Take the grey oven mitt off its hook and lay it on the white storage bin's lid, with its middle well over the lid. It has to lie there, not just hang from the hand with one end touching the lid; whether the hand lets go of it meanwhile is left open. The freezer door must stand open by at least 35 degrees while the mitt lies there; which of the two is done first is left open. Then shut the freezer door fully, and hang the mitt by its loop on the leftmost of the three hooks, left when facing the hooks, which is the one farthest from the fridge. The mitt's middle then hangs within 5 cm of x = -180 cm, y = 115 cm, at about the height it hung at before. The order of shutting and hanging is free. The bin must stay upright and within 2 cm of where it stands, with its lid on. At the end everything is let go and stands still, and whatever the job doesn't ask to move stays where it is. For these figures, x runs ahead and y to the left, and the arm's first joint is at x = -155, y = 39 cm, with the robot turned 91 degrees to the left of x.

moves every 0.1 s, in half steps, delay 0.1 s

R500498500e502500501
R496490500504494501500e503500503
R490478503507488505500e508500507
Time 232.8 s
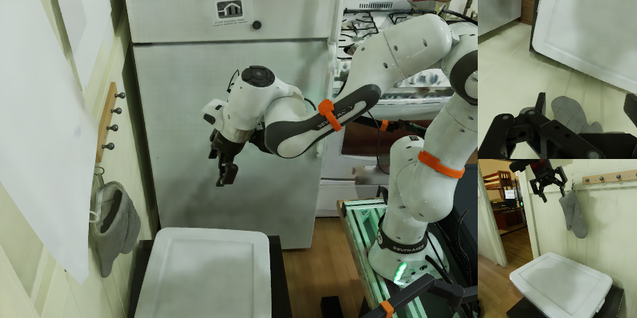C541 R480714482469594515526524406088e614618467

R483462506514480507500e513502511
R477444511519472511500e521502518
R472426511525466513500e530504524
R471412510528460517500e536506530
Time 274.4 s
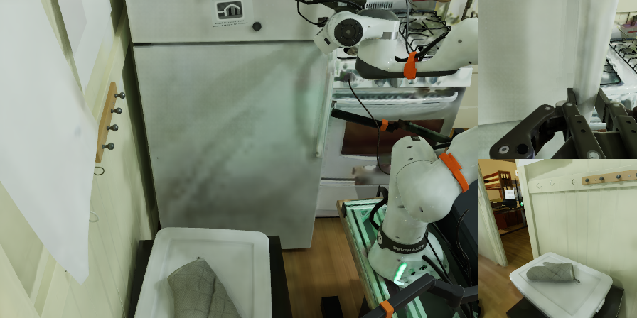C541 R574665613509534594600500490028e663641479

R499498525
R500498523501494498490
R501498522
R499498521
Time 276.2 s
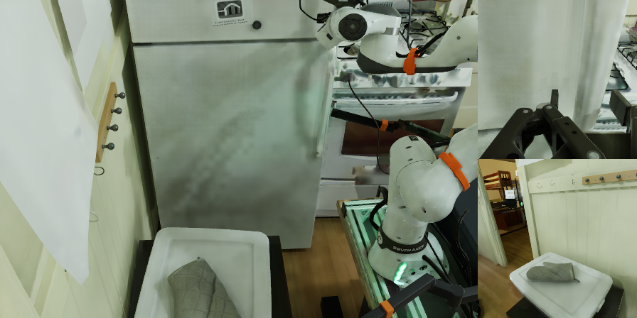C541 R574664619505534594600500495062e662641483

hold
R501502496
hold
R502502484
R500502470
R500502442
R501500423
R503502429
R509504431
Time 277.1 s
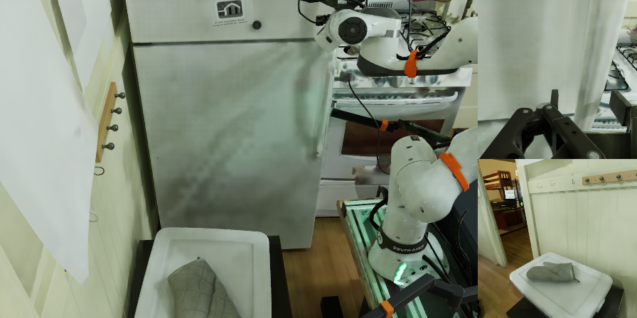C541 R572664614504533594600498496062e663641480

R511506436497504503500
R511506440497504503500
R512506445497504503500
R512506451497504503500
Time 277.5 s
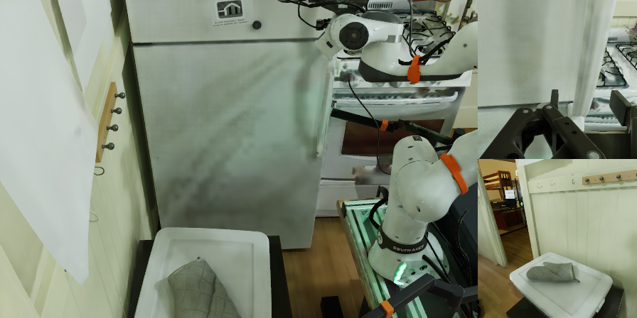C541 R572664607504533594600498496062e665642475

R514506462497504503500
R513504466499506504500
R514504469499506504500
R513504466497504503500
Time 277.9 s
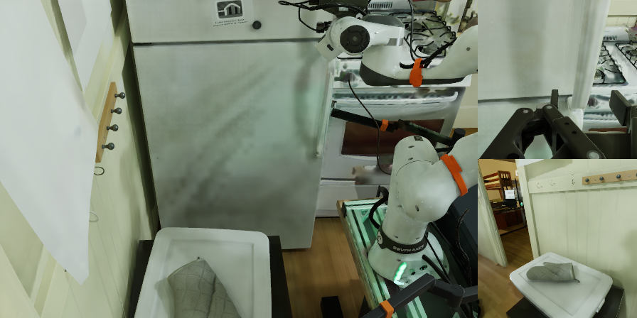C541 R571664603504533594600498496062e666643473

R511504464497504503500
R513504466499504504500
R514502473499506504500
R515504478497506503500
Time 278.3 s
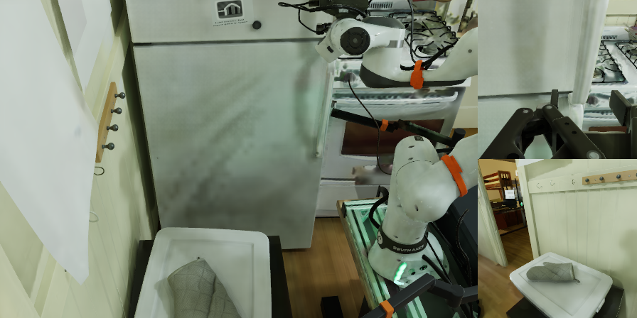C541 R571664601504533594600498497062e667644472

R515504482497506503500
R513502483499504504500
R513502483
R511502487
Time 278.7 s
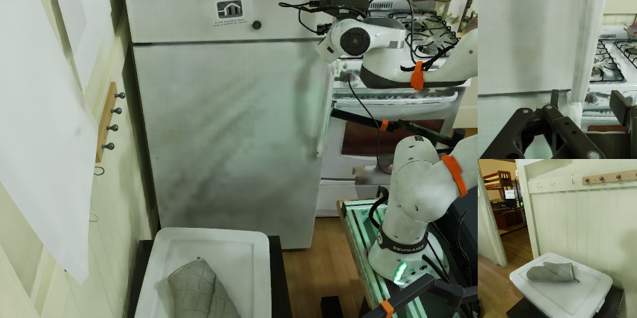C541 R572664600505534594600499496062e667644471

R508502490
R504502495
hold
hold
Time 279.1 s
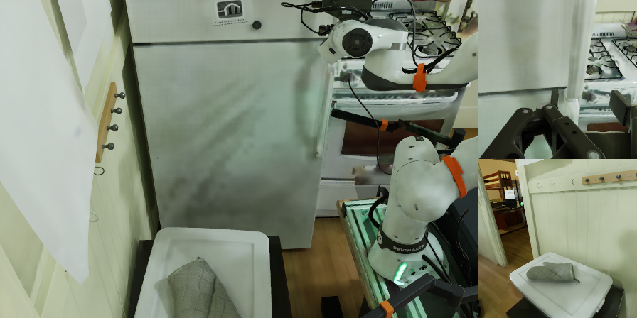C541 R573664598505534594600500495062e669646471

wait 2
R496500500e493492502
R488498498497500497500e484482498
R474500495494498493500e470468495
R457500490492496488500e450448490
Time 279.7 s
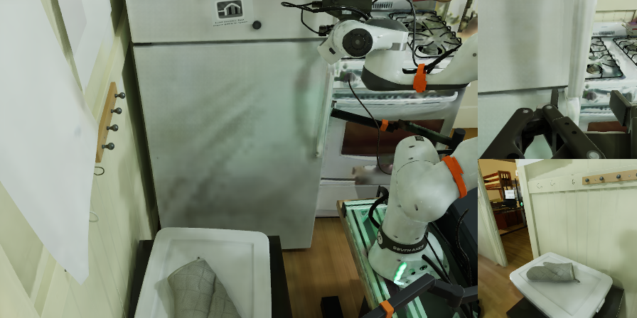C541 R572664597504535594600501495062e669645470

R440502490489494483500e426428486
R419506489489492479500e402412483
R395516489485490477500e377400482
R373530485481488476500e352394486
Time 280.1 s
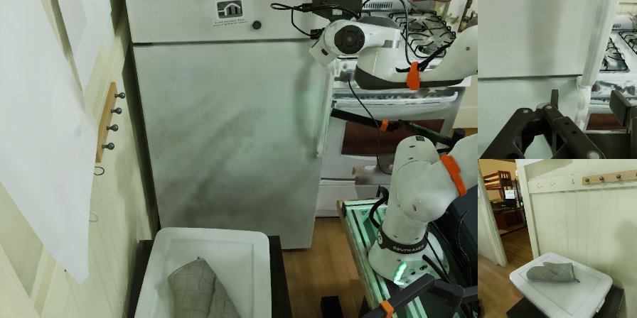C541 R564666592503541591600496498062e662639469

R351550483476486474500e328394492
R331574478474484473500e306400499
R314600474469482474500e290412509
R299632468464480476500e275428519
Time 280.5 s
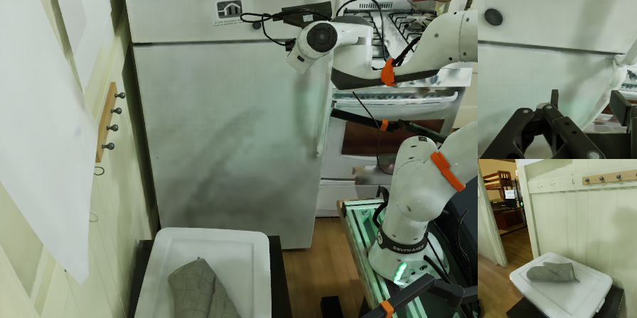C541 R544675584501553585599487507062e643627467

R291662461459480478500e266448533
R288692451455480483500e261472546
R345640475468484488500e321488540
R348658467467484492500e326506549
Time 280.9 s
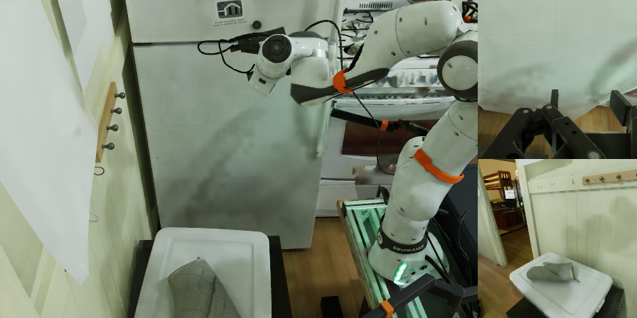C541 R516700573500570571596481519062e615619469

R347684447459484495500e327524558
R334724417447486500500e314544570
R370670441461488501500e357540558
R372686431459490502500e355556568
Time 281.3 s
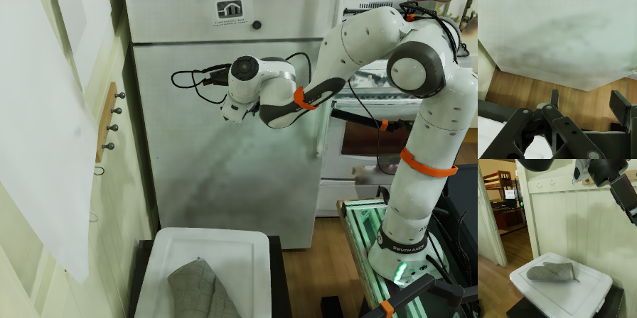C541 R497729560499585553595485527062e591621476

R376700414453494506500e358572573
R374726385443498509500e354590583
R402668419459498508500e390574566
R408672415458502510500e395586570
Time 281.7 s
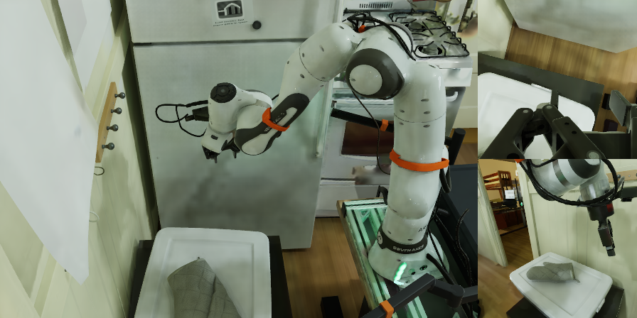C541 R483759543498596529595493529062e572629485

R413670406455506513500e405596572
R415678385449510515500e408608575
R419678378449514517500e412618576
R425666385451518516500e422620571
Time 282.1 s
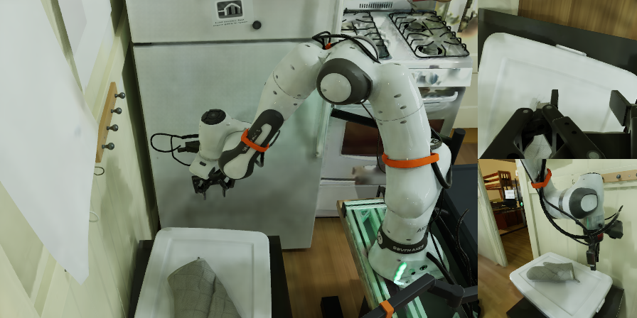C541 R474785525496600505597503522062e559642494

R434642401458518516500e437616566
R441616418465518515500e451604557
R449590436472516513500e466588547
R457566456479512511500e476570536
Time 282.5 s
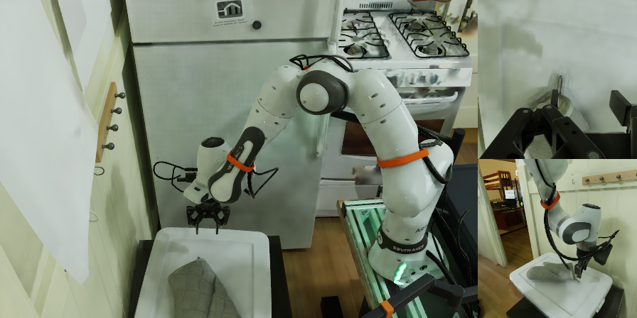C541 R469807506491598482599510508062e549656502

R464542476488506510500e484550526
R468522495494502511500e492532516
R475508505498498510500
R477502511501496509500
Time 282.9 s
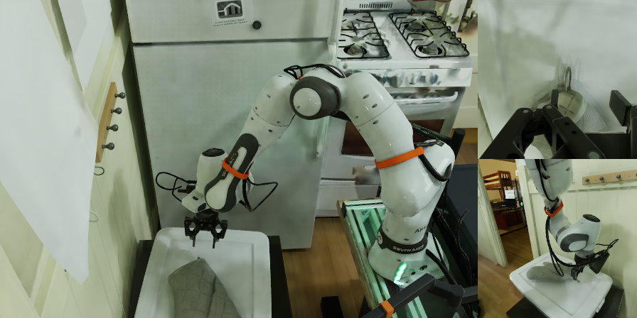C541 R467814500488596475599512501062e547663505

R481500512502494507500
R481500510504494508500
R484502509502494507500
R486502508502496507500
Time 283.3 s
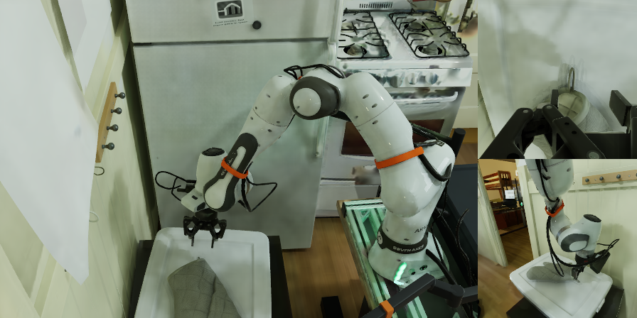C541 R465813501487596475599514501062e547663506

R492504505
R494504504
hold
hold
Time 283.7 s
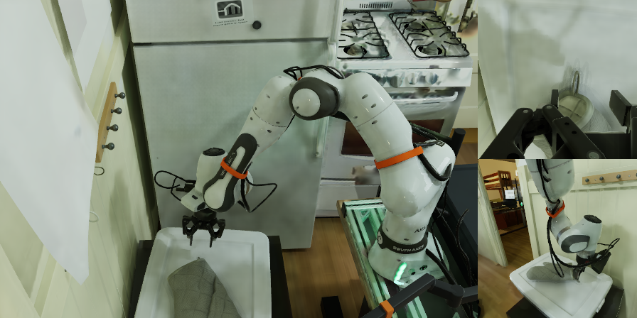C541 R464814502485596475599516502062e547664506

hold
hold
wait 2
R501510496501500498465
R501522492501502498465
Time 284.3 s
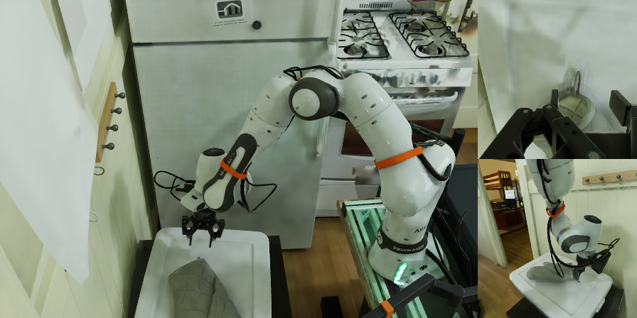C541 R464814502485596475599516503060e547665506

R500540487501502498469
R496554482501504498479
R492562480503504499489
R492564482
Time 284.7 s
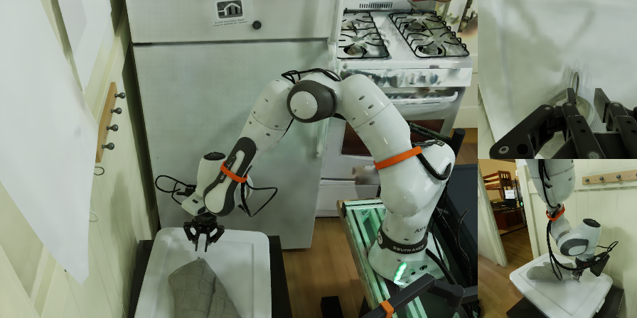C541 R464818500485595474599516502028e545668507

R491548490
R491542495
R490536498
R491532501
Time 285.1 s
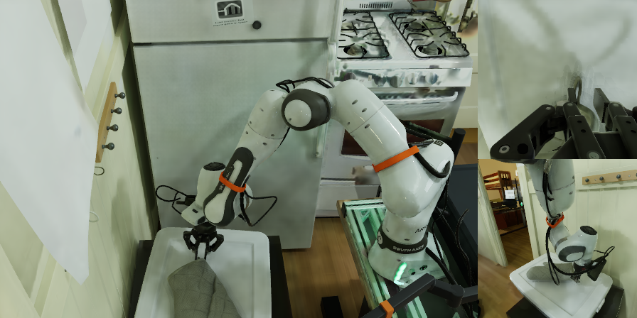C541 R463825497484595474599517502027e543674507

R493528502
R496526500
R496524500
R496524500
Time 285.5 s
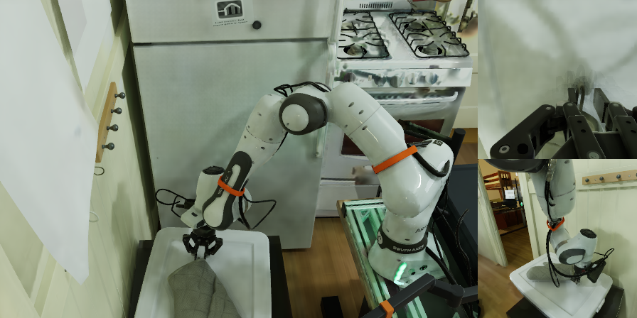C541 R463829497484595474599517501027e541677507

R496520500
R496520500
R497520501
R497520501
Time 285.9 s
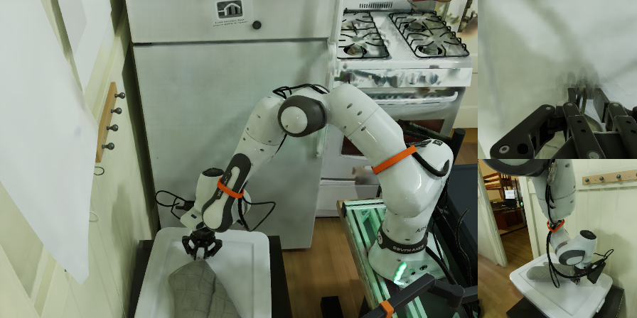C541 R462830496484595474599517501027e541678506

R499520502
R499520502
R500520500
R500520500
R500520500
R500520500
R500520500
R502520501
R502520501
R502520501
R502520501
R502520501
R502520501503504497473
R502520501503504497473
R502520501503504497477
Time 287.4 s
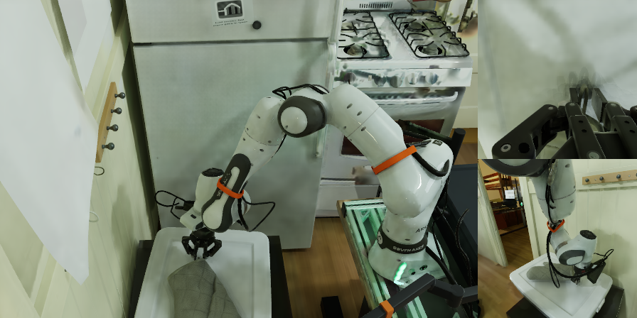C541 R462830496484595474599517501018e541678506

R502514501503502497487e491506490
R502512501503502497491
R502512501503502497492
R502512501503502497492
R502512501
R502512501
R502512501
R502512501
R502512501
R502512501
R502512501
R502512501
R502512501
R502512501
R502512501
R502512501
R502506501
R502498501
R502474501
R503452499
R504412495
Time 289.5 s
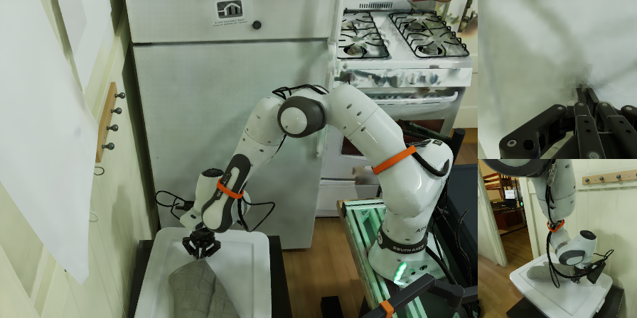C541 R462830496484595474599517500008e541677506

R507376492
R518344479507496498492
R531328467510490497492
R541366470508492495492
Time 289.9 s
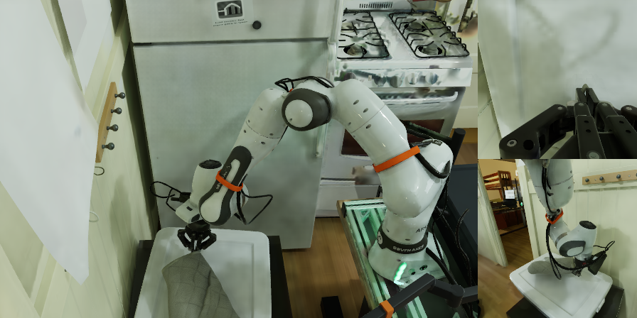C541 R458818496481595476598520501008e543669504

R551368461515486495492
R555368454520480497492
R557362444528472500492
R560354441536466501492
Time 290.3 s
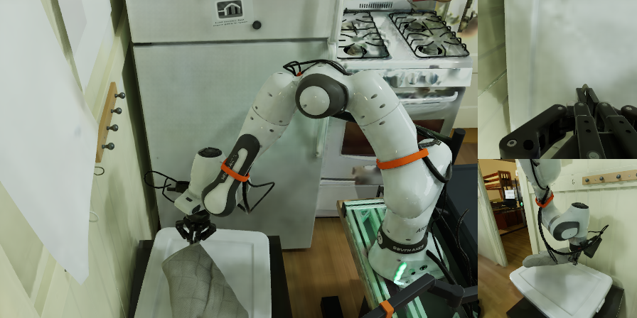C541 R459800490481596480597522511008e548654496

R562354442542464503492
R564356443543464505492
R563362445542464507492
R562366448540464508492
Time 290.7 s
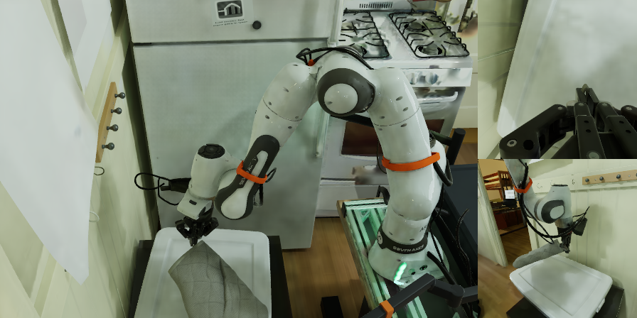C541 R462783479480598493592521534008e556639481

R560372452539466510492
R559376451539466510492
R555378450538466512492
R552378447538466512492
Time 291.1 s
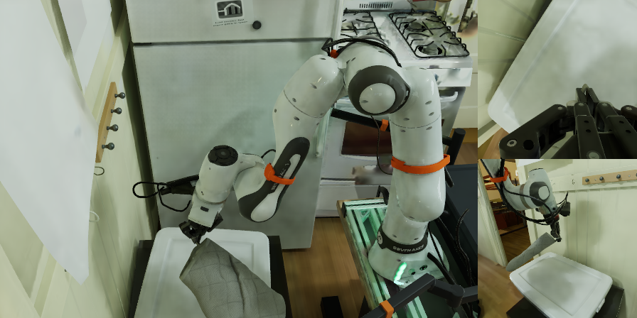C541 R466766469474596507581518556008e568629470

R546376445537468516492
R542376443536468518492
R537376441535468520492
R531376439535468521492
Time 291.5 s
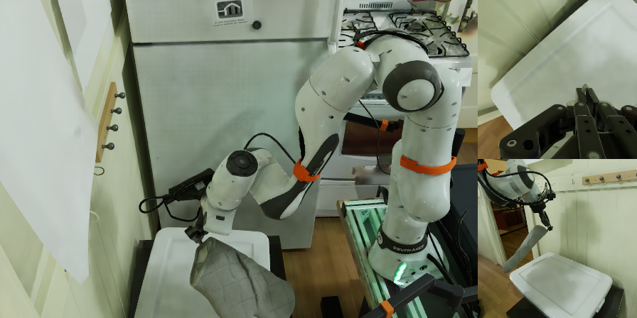C541 R468751457463592516566513574008e581623465

R524378434533470525492
R519378432530470528492
R512380428529470530492
R506382427526470533492
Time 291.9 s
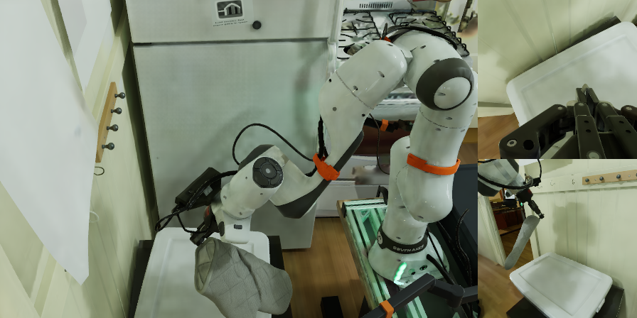C541 R468735443449584519548509587008e593620462

R497384422525472537492
R488384419522472538492
R478386415517472540492
R468386414515472540492
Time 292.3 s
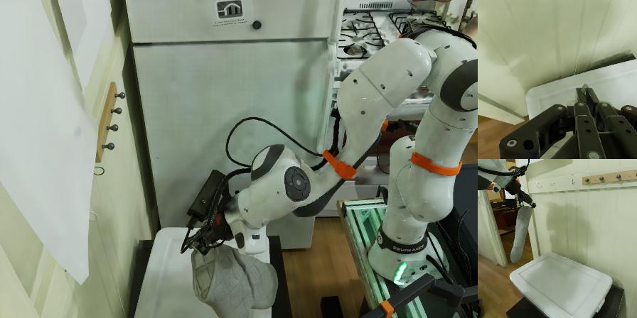C541 R467720427433572516529506595008e600619460

R465396421511476538492
R464406425508478535492
R461414432507480533492
R459420433506480530492
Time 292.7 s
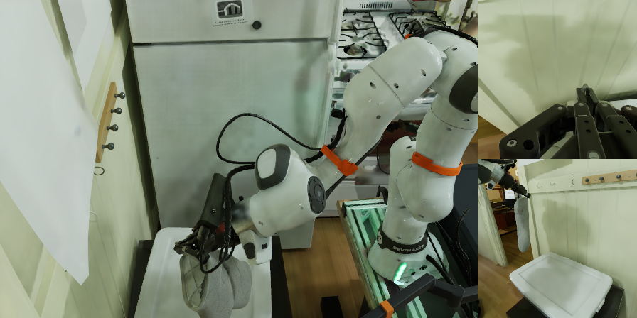C541 R463707413420559509514503599008e602619458

R450426434504480529492
R444432432502480529492
R433440434503482527492
R426444436502484524492
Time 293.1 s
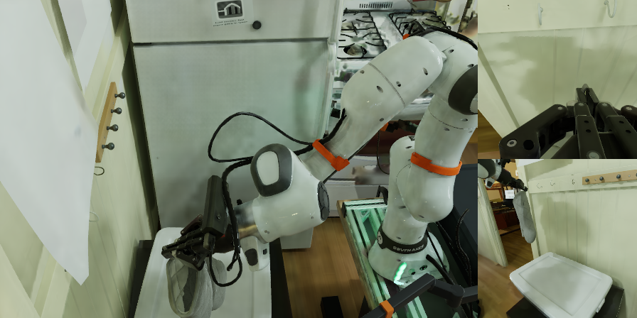C541 R458697403412547501501501600008e599619457

R412454444501488522492
R405462452499492519492
R422474469499496515492
R424480476498498512492
